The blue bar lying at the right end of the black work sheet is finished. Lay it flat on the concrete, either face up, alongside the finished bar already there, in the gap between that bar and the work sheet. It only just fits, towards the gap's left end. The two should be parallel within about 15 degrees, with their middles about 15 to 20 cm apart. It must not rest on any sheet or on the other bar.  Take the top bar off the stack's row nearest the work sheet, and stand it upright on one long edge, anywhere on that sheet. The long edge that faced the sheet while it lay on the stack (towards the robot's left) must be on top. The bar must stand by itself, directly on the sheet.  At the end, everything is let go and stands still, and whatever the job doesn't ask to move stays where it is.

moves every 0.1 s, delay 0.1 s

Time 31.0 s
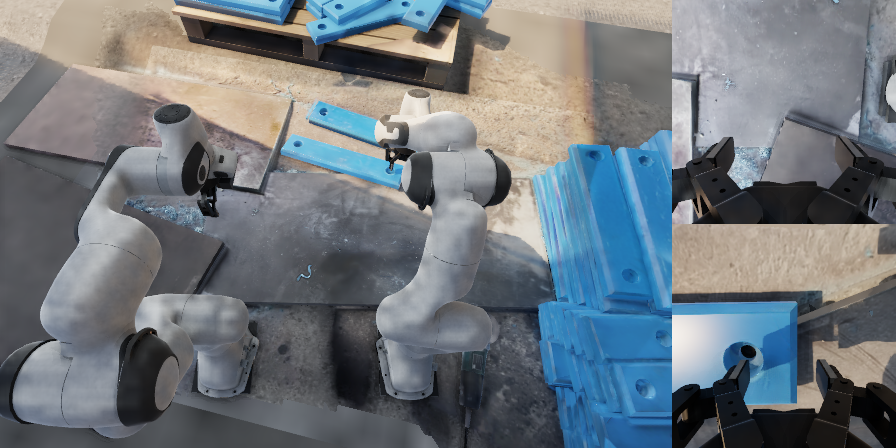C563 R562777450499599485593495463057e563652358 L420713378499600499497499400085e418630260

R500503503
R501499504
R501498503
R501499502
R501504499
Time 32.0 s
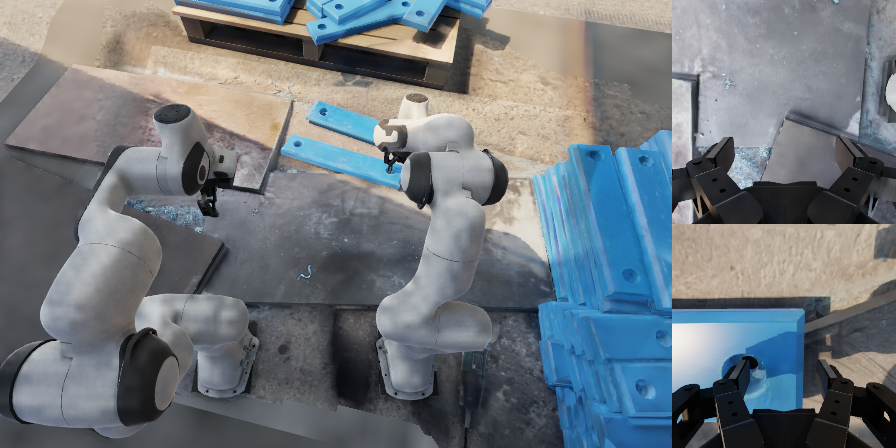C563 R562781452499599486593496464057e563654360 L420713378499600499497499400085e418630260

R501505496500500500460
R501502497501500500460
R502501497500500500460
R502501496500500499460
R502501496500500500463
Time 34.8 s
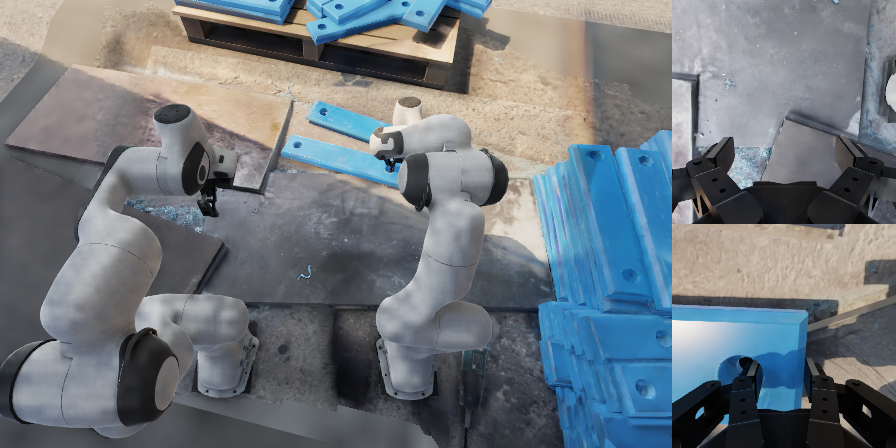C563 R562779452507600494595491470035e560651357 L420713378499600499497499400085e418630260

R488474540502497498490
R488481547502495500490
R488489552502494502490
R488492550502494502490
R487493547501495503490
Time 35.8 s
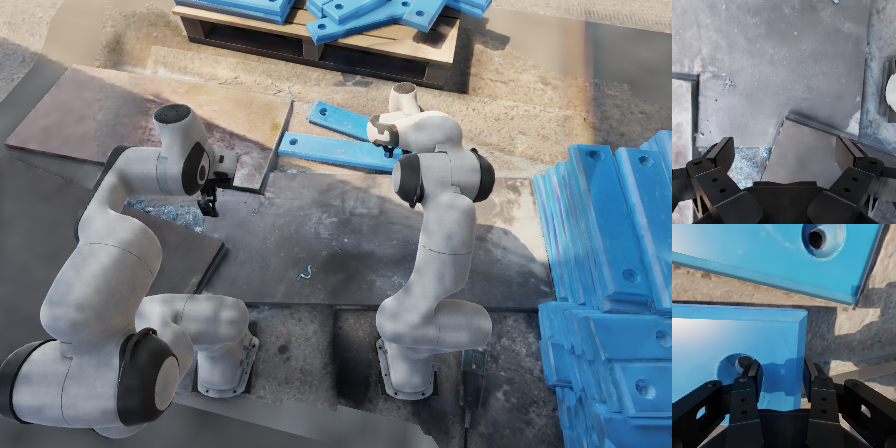C563 R562778469510599498598490482034e559661364 L420713378499600499497499400085e418630260

R487484510500502502490
R487484510500502502490
R487484510500502502490
R486487513500502503490
R485491515500502503490
R485495516501502505490
R484499515501502507490
R484497513501503507490
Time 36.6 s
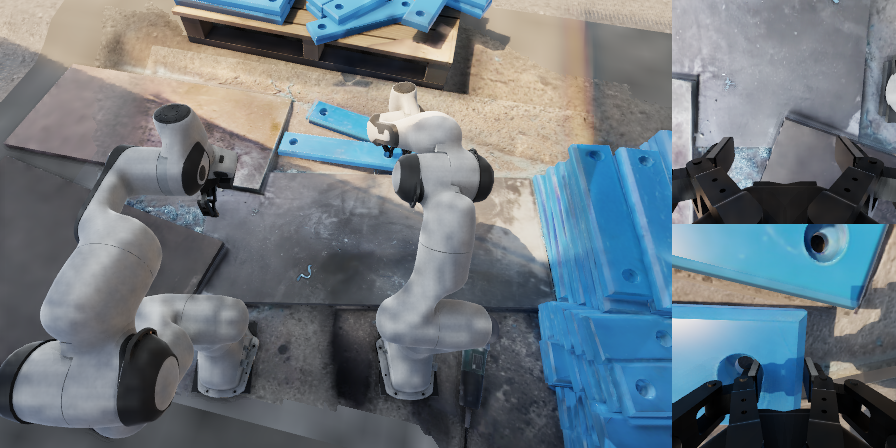C563 R562779470509600498598490482034e560662365 L420713378499600499497499400085e418630260

R485494513501502506490
R485490514502502505490
R484487514502502504490
R484485514502502504490
R484485513502502504490
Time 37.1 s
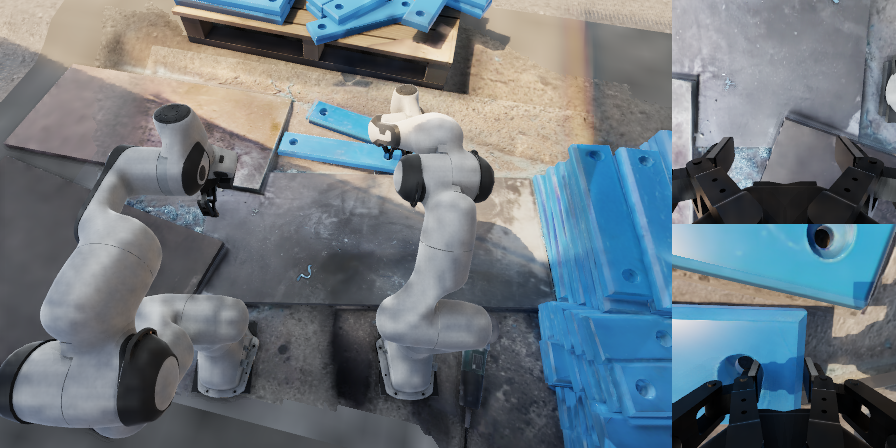C563 R562782470507600497598492482034e561664366 L420713378499600499497499400085e418630260

R484485513502502504490
R484485513502502504490
R484485513502502504490
R484485513502502504490
R484485513502502504490
R484485513502502504490
R482486516502502504490
R479487519502502504490
R479490519502502504490
R480493518502502505490
R482496516502502505490
R483497515502502505490
R484498514502502505490
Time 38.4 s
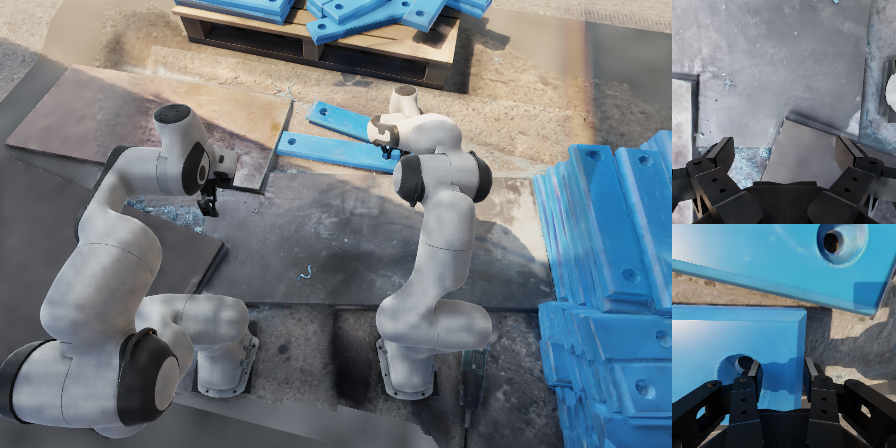C563 R560784471506600497598494482034e561666367 L420713378499600499497499400085e418630260

R485499514502502506490
R485499514502502505490
R485499513503502505490
R485498513503502504490
R485497513502502504490
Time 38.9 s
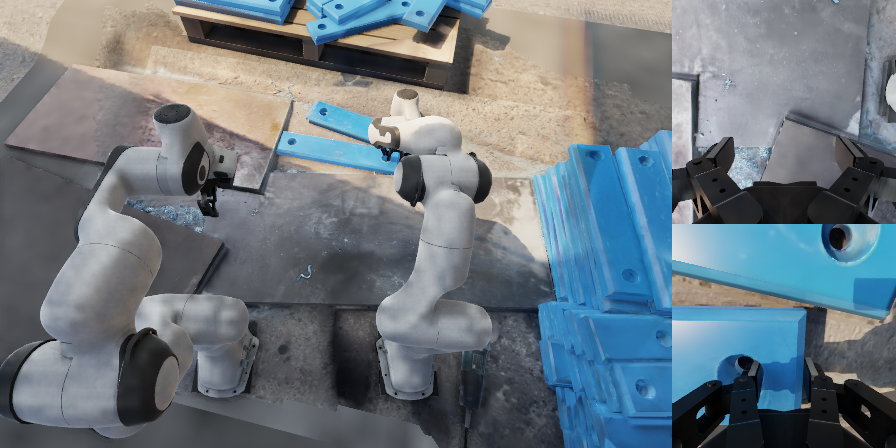C563 R561788471504600498598496482034e562668368 L420713378499600499497499400085e418630260

R485497512502502504490
R485497512502502504490
R485499512502502504490
R485501512502502504490
R485500512502502504490
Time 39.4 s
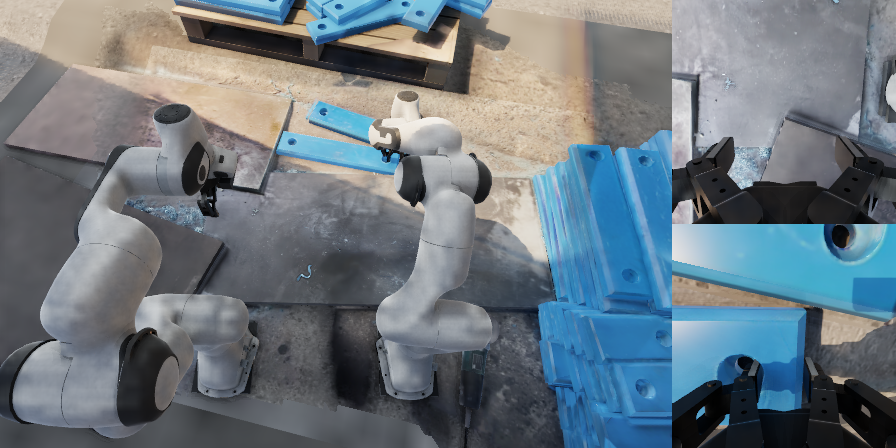C563 R561789472503600498598497482034e562669369 L420713378499600499497499400085e418630260

R485499512502502504490
R485499512502502503490
R485498512502502503490
R485498512502502503490
R485498512502502503490
R485498512502502503490
R485498512502502503490
R492499507501501502524
R500500501500500500524
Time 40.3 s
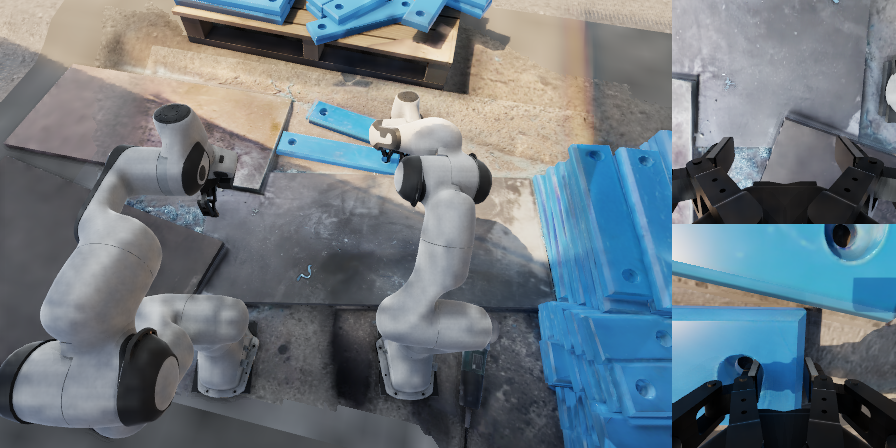C563 R561790472503600498598497482034e562669369 L420713378499600499497499400085e418630260

R500488501500500500524
R500476501500500500517
R506457499500500499536
R512439496500499499528
R531432486498499498527
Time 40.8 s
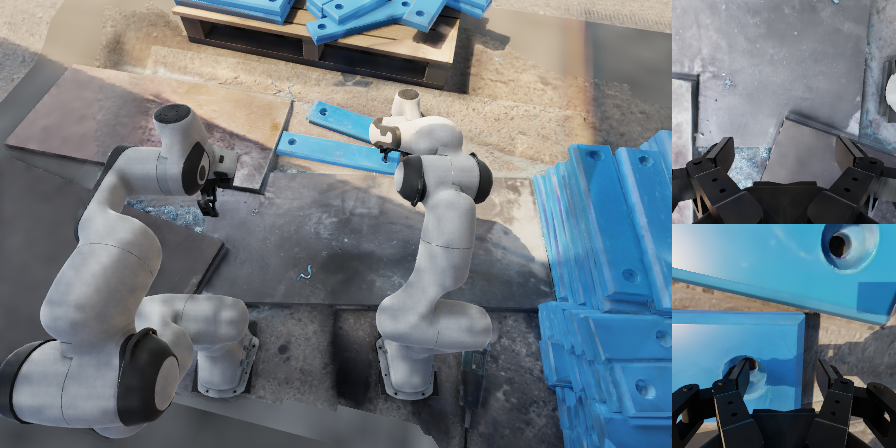C563 R561786473503600500598497482062e563667367 L420713378499600499497499400085e418630260

R548432476497499496518
R565437467496499495510
R575443462496499494500
R578446459496498494500
R576447459496498494500
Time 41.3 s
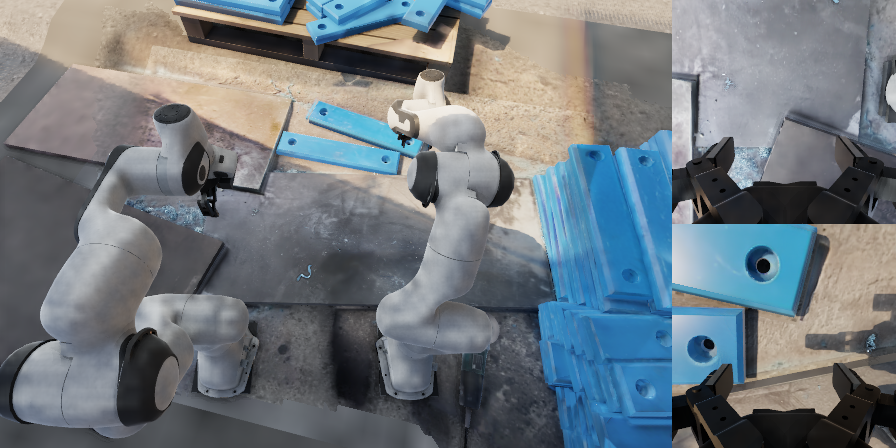C563 R580764469508600501598492483085e567655359 L420713378499600499497499400085e418630260

R574447459496498493500
R572447459496498493500
R571446460496498494500
R571447461497498494500
R572447461497498494500
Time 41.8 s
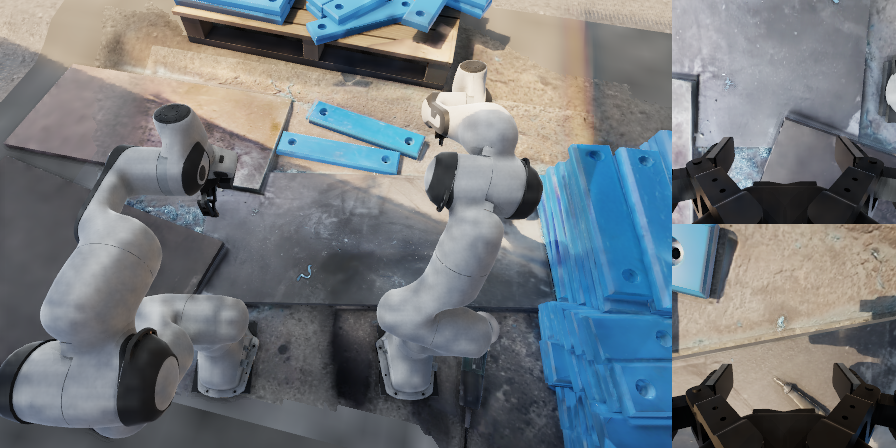C563 R610746458516599500598484486085e573644349 L420713378499600499497499400085e418630260

R572447462497498494500
R571448462496499494500
R570448463496499494500
R570448465496499494500
R571447468497498494500
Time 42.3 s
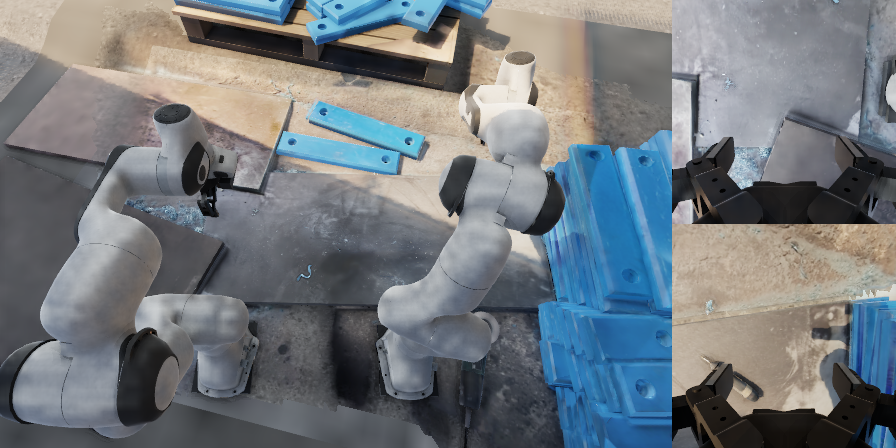C563 R639729446525597499596475488085e577639340 L420713378499600499497499400085e418630260

R572449469497498495500
R574452470497499495500
R575464471497499495500
R575475472496499495500
R570490475496499496500
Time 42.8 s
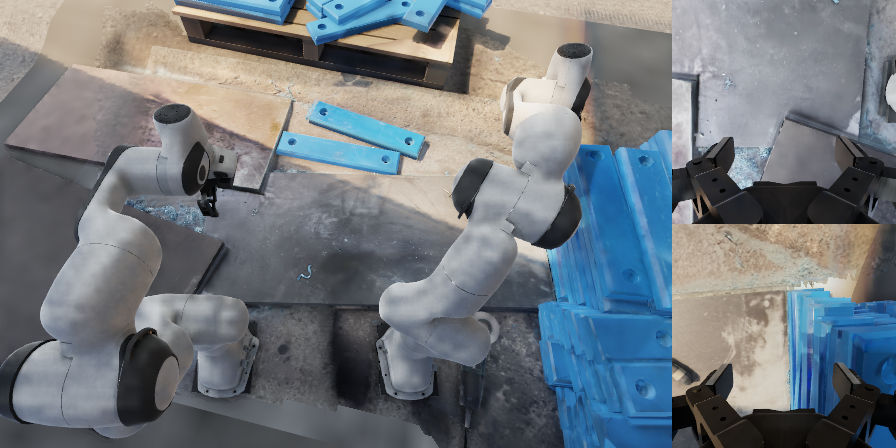C563 R667713434533595500594468490085e582637335 L420713378499600499497499400085e418630260

R567502481497499497500
R555510488498499497500
R546512495
R529508501
R516502504
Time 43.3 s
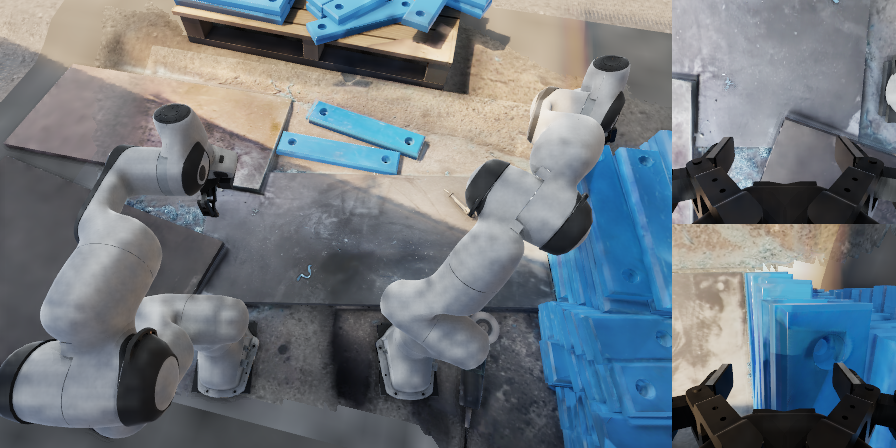C563 R688715425536593498593464492085e588640335 L420713378499600499497499400085e418630260

R508497506
R504494506
R504494505
R503495504
R503497503
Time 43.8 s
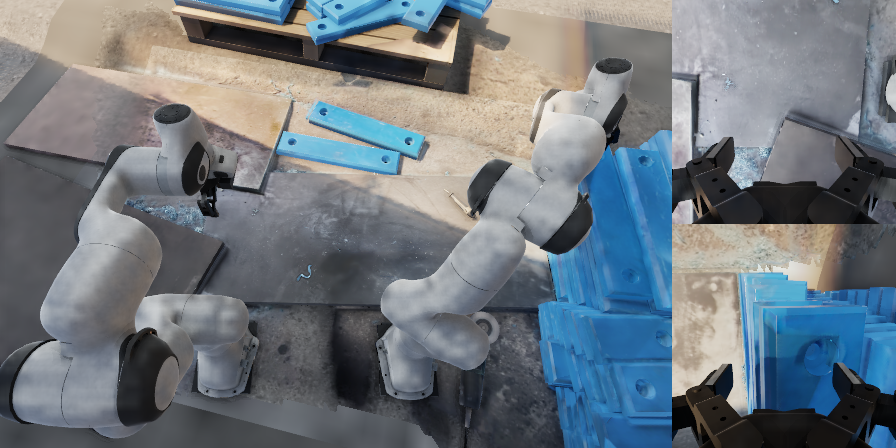C563 R690715425537593498593463493085e590642336 L420713378499600499497499400085e418630260

R502499501
hold
hold
R499500498
R499499498
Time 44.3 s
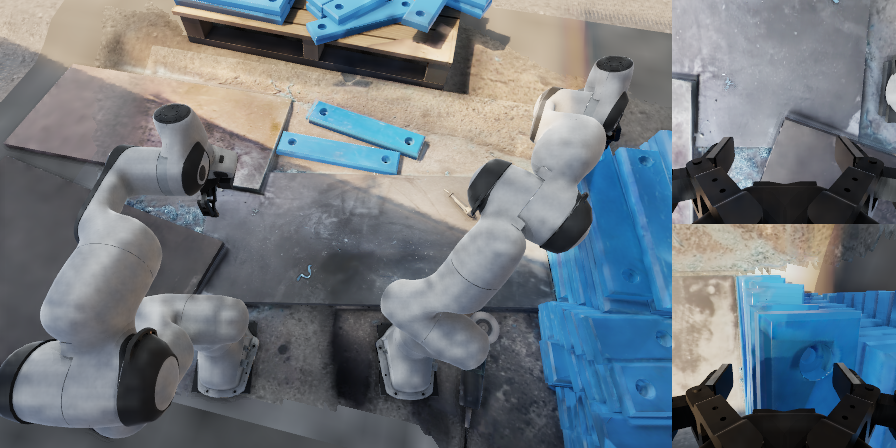C563 R691715426537593498593463493085e590642337 L420713378499600499497499400085e418630260

R499499498
hold
hold
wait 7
R499507500
R500514500
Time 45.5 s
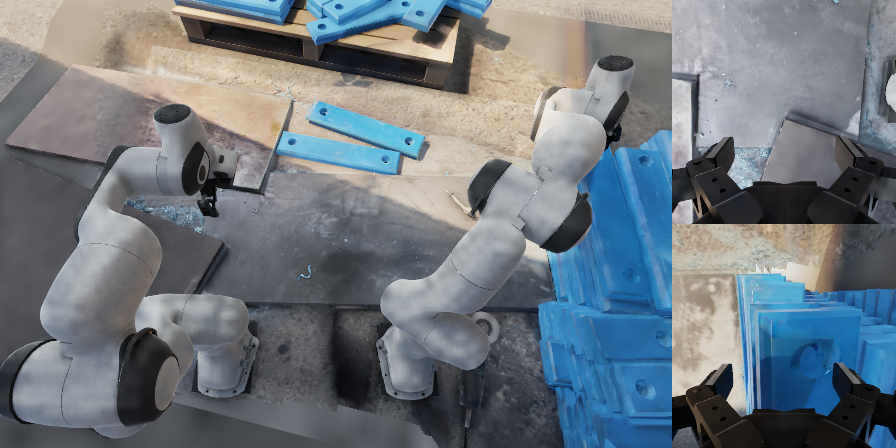C563 R691715426537593497593463493085e590643337 L420713378499600499497499400085e418630260

R500519500
R501522501500499500500
R502517502
R503511503
R503505503
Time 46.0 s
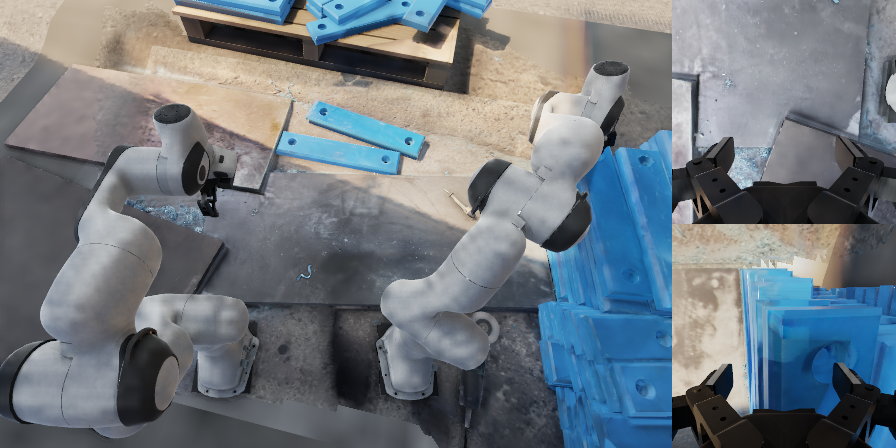C563 R690720425535594495593465493085e591643338 L420713378499600499497499400085e418630260

R503503503
R502502502
R501502501
R500506500
R500510499
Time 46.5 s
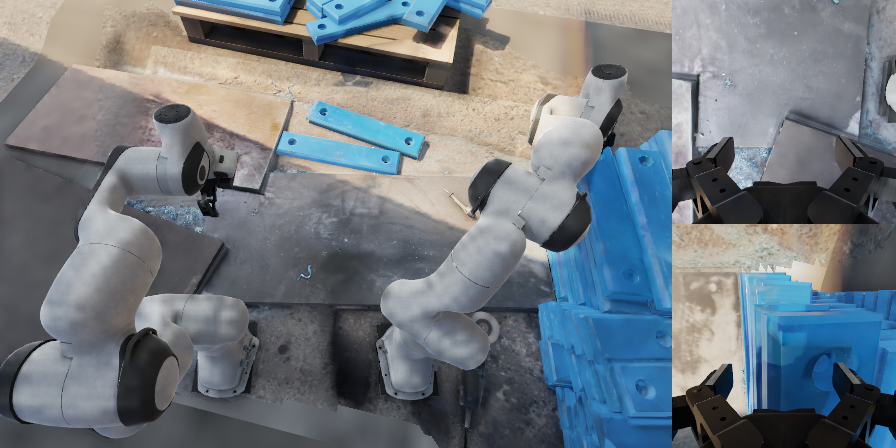C563 R691721426536593497593464494085e591644338 L420713378499600499497499400085e418630260

R500513499
R501515499
R497512500
R492508500
R485504500
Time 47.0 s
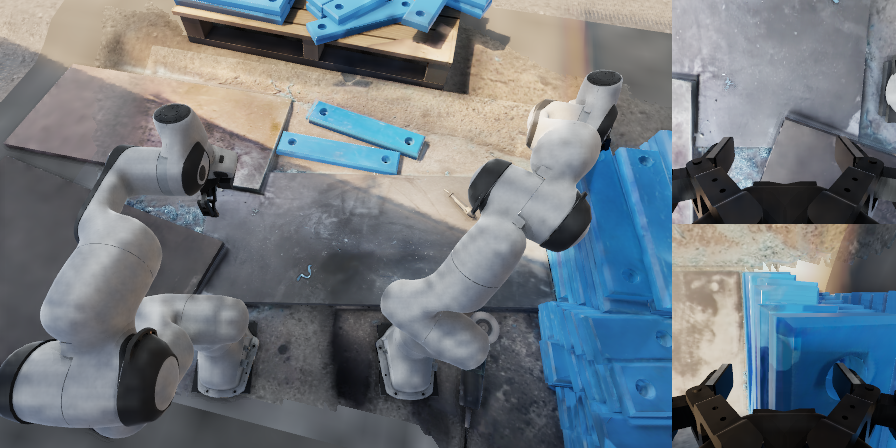C563 R691725426536593498593464495085e591644338 L420713378499600499497499400085e418630260

R478501499
R470499498
R461500498
R453501498
R449501498
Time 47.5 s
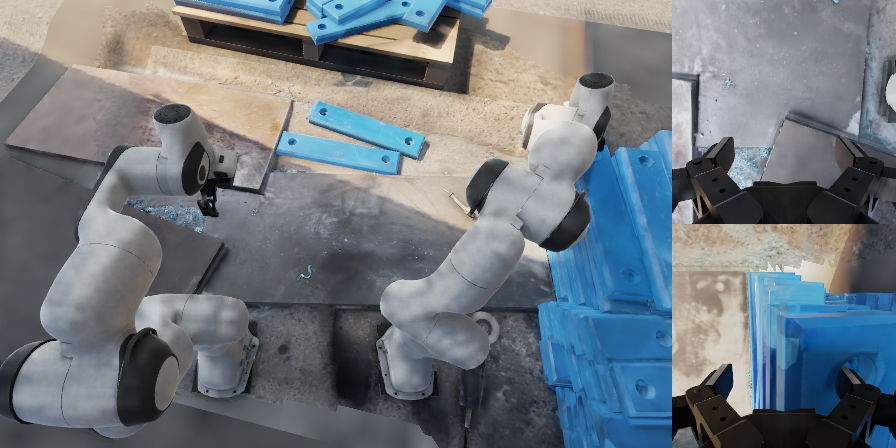C563 R687726426537593498593463495085e589642338 L420713378499600499497499400085e418630260

R450502497
R452502496
R462502496
R472502495
R480501495
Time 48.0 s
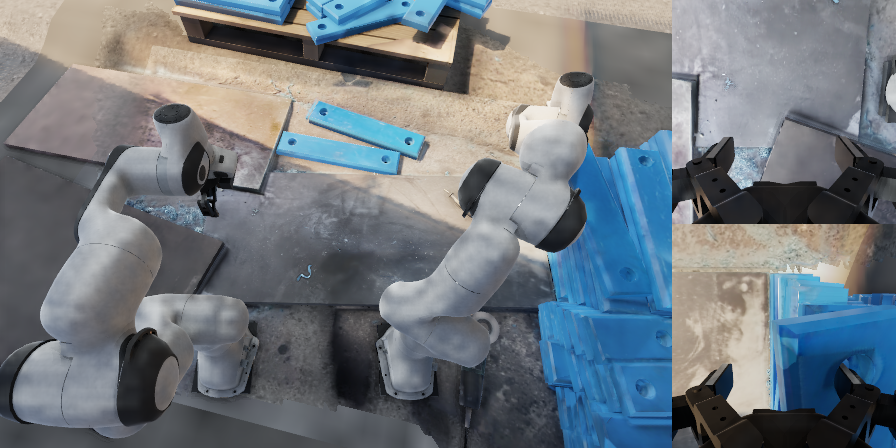C563 R675727427537593498593463495085e584638335 L420713378499600499497499400085e418630260

R485501495
R486501495499503500500
R487501496499503500500
R487501495499503500500
R487501495
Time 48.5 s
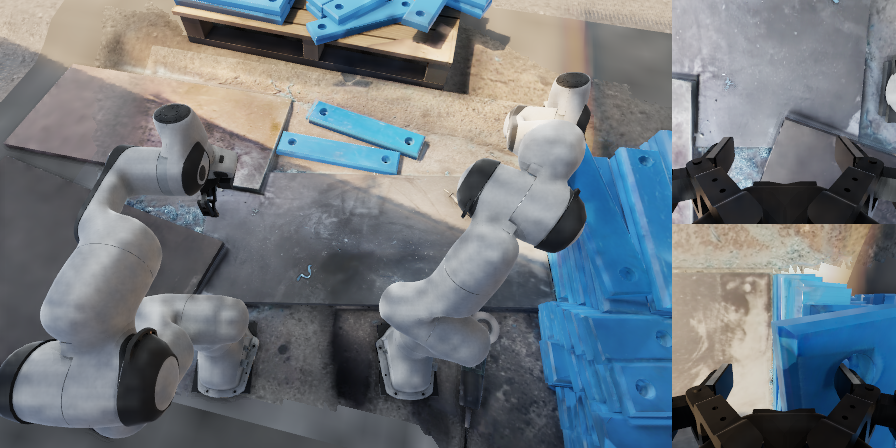C563 R674727427537593499593463495085e583637334 L420713378499600499497499400085e418630260

R489501495
R491501495
R493501495
R494501496
R494501496
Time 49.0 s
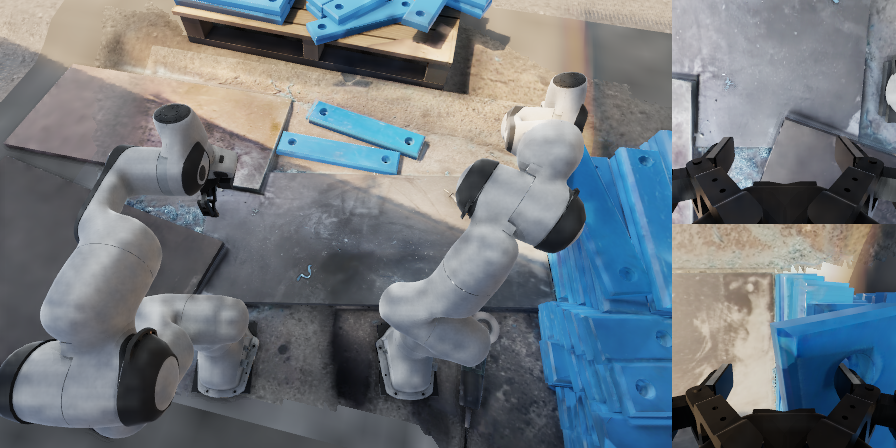C563 R672727427537593498593463494085e582637334 L420713378499600499497499400085e418630260

R495501496
R496501496
R497501496
R497501496
R497501496
R500499495498496500500
R502497494498491499500
R504494494498487498500
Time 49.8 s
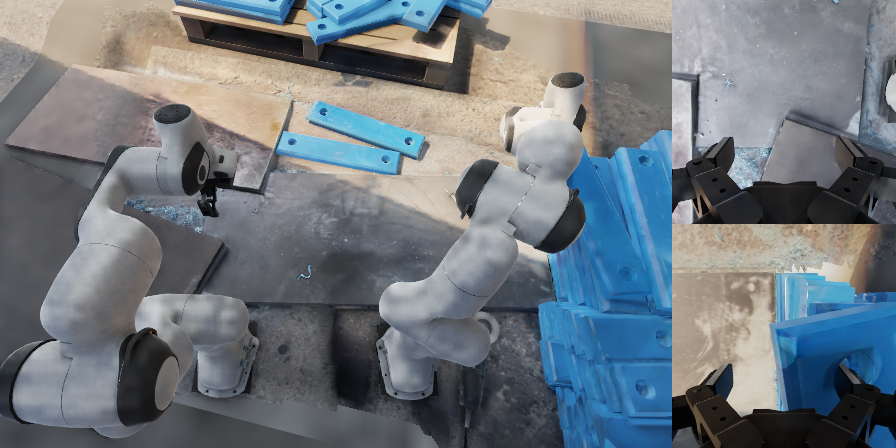C563 R671727427537593498593462495085e582636333 L420713378499600499497499400085e418630260

R505490494498485498500
R504480494499488498500
R502470495499491498500
R501469490500494493479
R501472485501495488479
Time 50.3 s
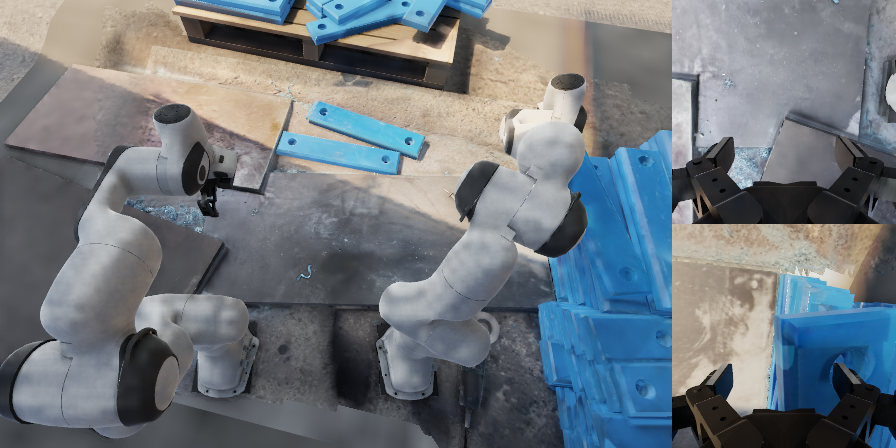C563 R671724425539592501592461505083e580634330 L420713378499600499497499400085e418630260

R499483475502496480482
R496492470504497474491
R493499463504498470500
R492500469505498477500
R492499468505498476500
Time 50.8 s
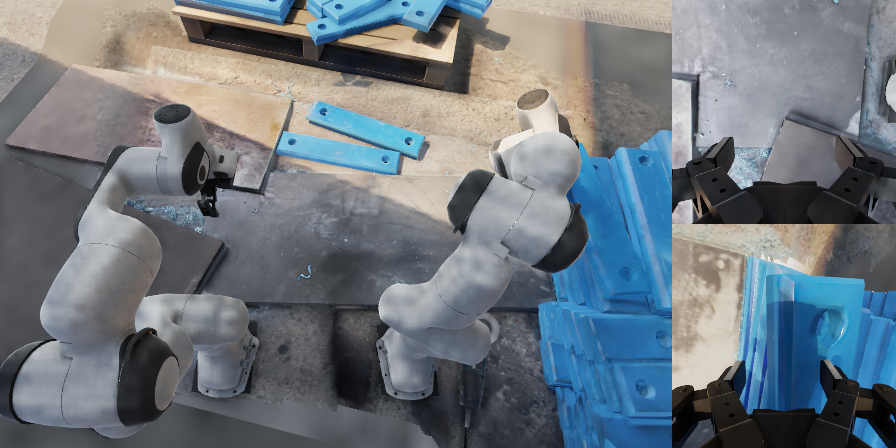C563 R669720416564577501577436508064e574628321 L420713378499600499497499400085e418630260

R496495477505498482500
R497494471506498475500
R496494464506498469500
R497495454506499462500
R495496448507500460500
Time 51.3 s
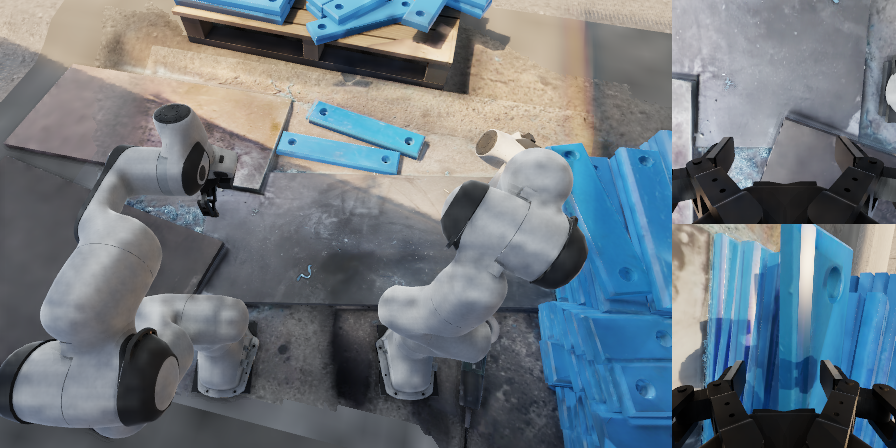C563 R665722404585552506551415507064e569625314 L420713378499600499497499400085e418630260

R499496447507499460500
R504495447506499461500
R514494452505499467500
R522496457504499472500
R531496473503499481500
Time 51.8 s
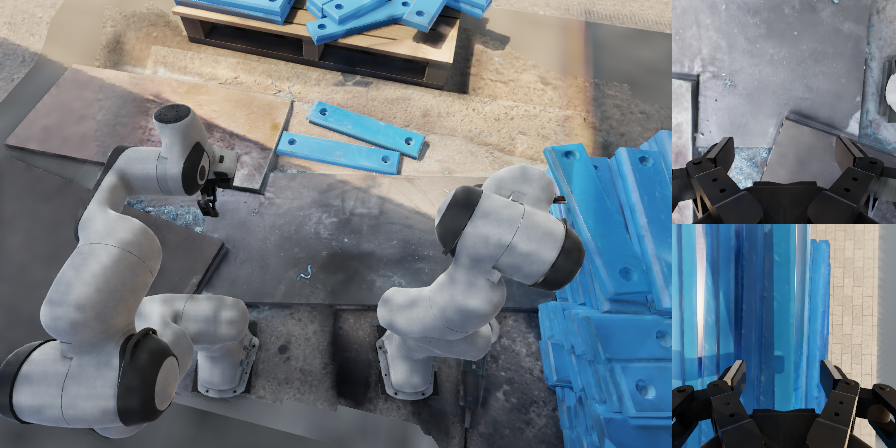C563 R664723382599506508506400503064e567625312 L420713378499600499497499400085e418630260

R539497485502500487500
R543496497501501492500
R543494504500502494500
R542494509500502496500
R541495512499501497500
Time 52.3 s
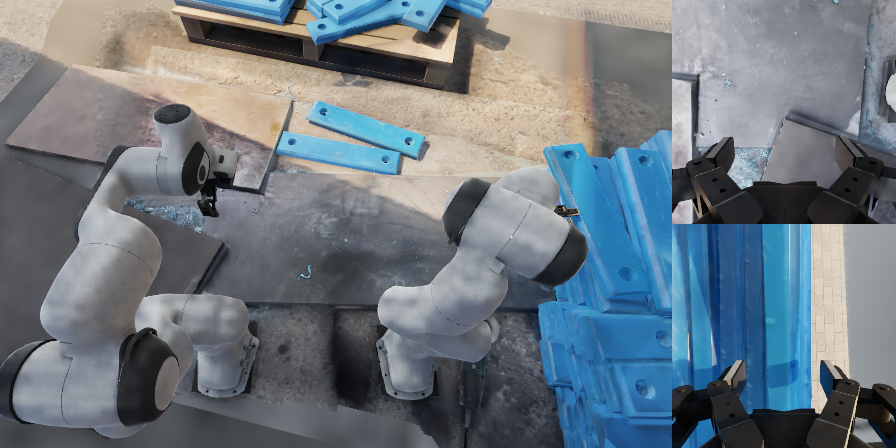C563 R672723374599493509493400500064e571626316 L420713378499600499497499400085e418630260

R534498511
R527501510
R521502508
R518502508
R518502508499501500460
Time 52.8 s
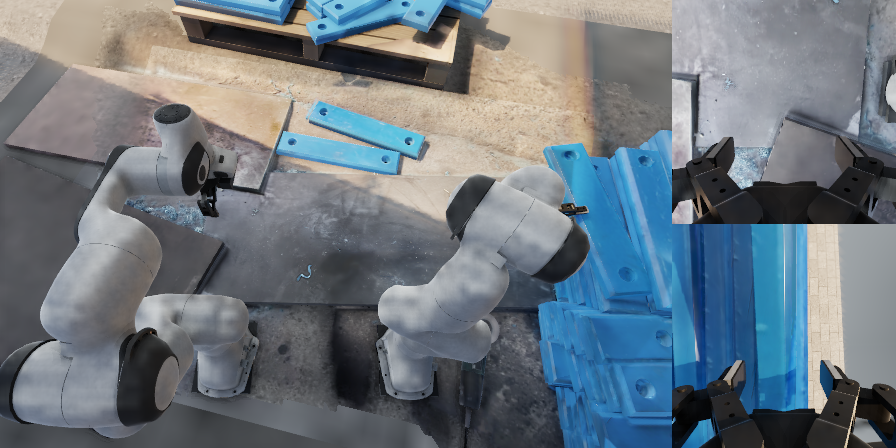C563 R677721375599491509491400500064e573627318 L420713378499600499497499400085e418630260

R518501508499501500460
R517501507499501500460
R513500506499501499460
R508500504499501499460
R502500502500501500466
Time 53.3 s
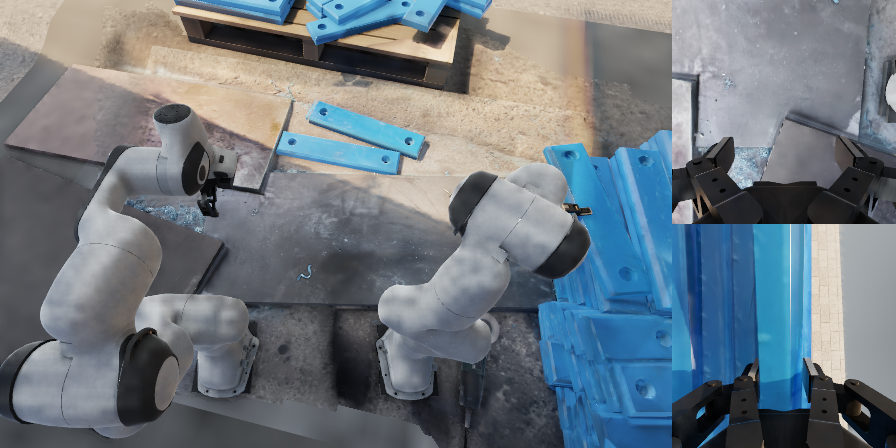C563 R681722376599491509491400500031e574628320 L420713378499600499497499400085e418630260

R501498502500500500471
R501498502500500500471
R501498502500500500471
R501498502
R501498502
R501498502
R500488502
R499478503
R496464504500500502490
R493450505
R482446509499501507490
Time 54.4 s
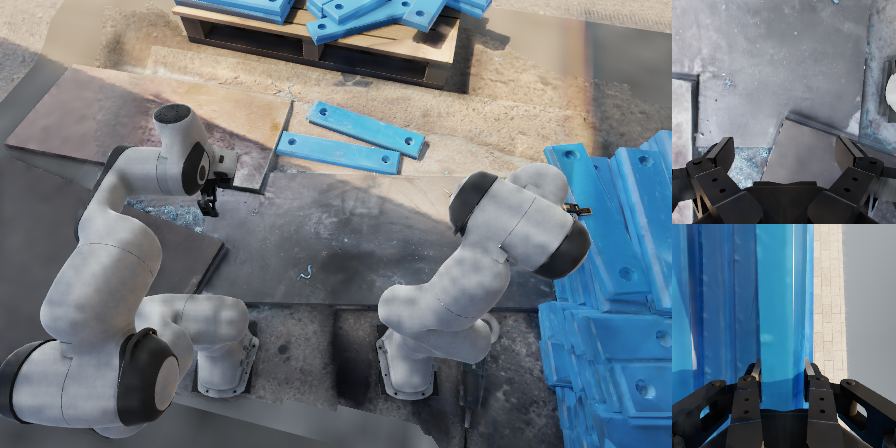C563 R681722376599494509494400501029e574627318 L420713378499600499497499400085e418630260

R471444514499501509490
R452447521499501515490
R437451527499501519490
R427458530499500524490
R424466531499499527490
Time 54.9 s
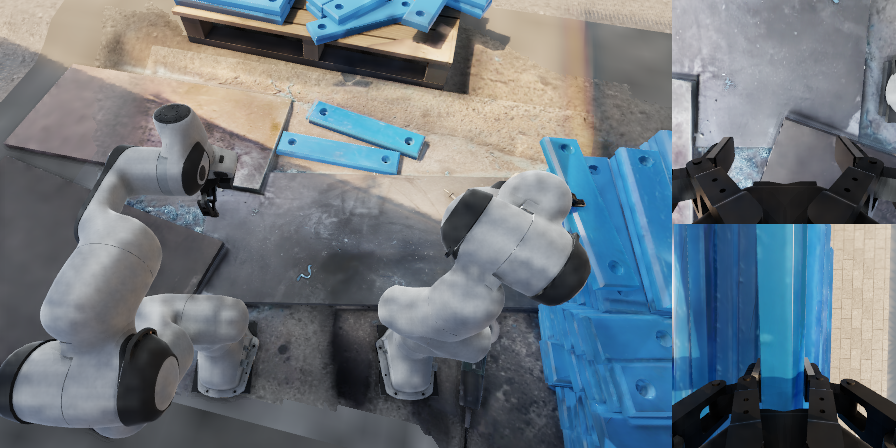C563 R672718382598518504518402501029e568624307 L420713378499600499497499400085e418630260

R432480526499498531490
R442495521499499535490
R460504512499500536490
R478505507498500534490
R493507503498500534490
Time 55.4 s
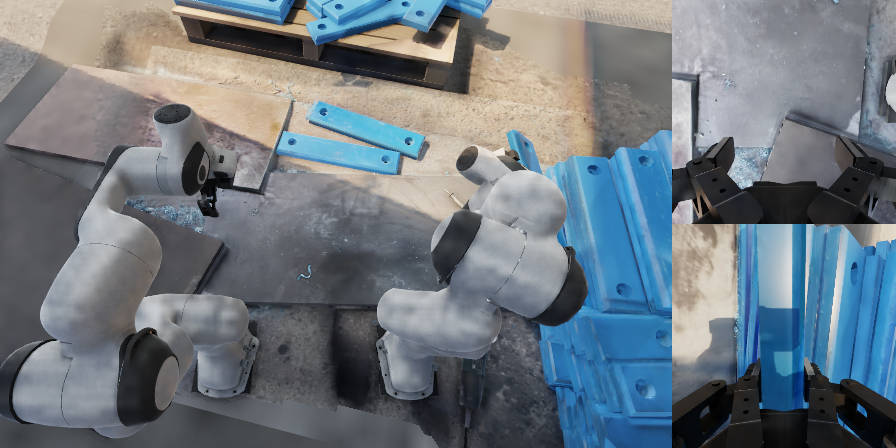C563 R649726391577563503563422501029e564622300 L420713378499600499497499400085e418630260

R501511503498500534490
R503516506499499535490
R502521509499498536490
R499522513500498535490
R498522516501497534490
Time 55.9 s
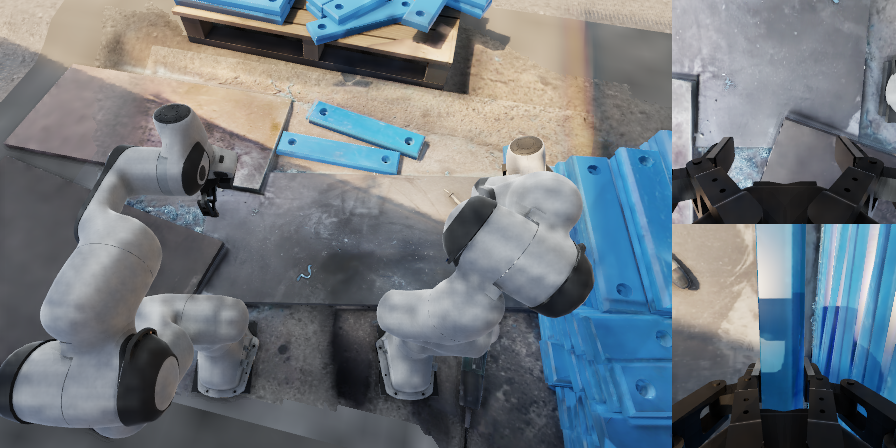C563 R648741388537593498593463498029e569624306 L420713378499600499497499400085e418630260

R497519518501497530490
R495517517501496526490
R494515517501496518490
R493515516502496512490
R492508514502496507490
